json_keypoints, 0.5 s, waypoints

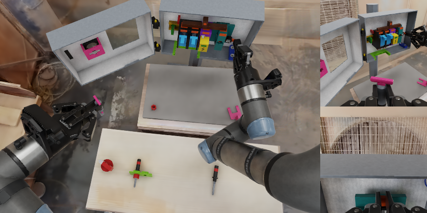R 727 -136 1119, 99 17 1, 2 -2 -100, 11. L 449 281 1214, 75 -52 -41, -57 -82 0, 15. Camera 247 80 1769, 35 5 -94, 5 -100 -3
{"right": {"points": [609.1, -156.6, 1117.3, 727.1, -136.1, 1134.3, 727.6, -136.5, 1103.3]}, "left": {"points": [359.2, 343.9, 1263.1, 438.6, 266.6, 1213.7, 458.9, 295.7, 1213.7]}}

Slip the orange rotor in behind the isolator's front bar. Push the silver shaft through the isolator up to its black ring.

{"right": {"points": [611.7, -155.1, 1117.6, 729.1, -130.9, 1129.3, 729.4, -131.2, 1109.3]}, "left": {"points": [359.2, 343.9, 1263.0, 442.9, 272.9, 1213.6, 454.5, 289.4, 1213.5]}}
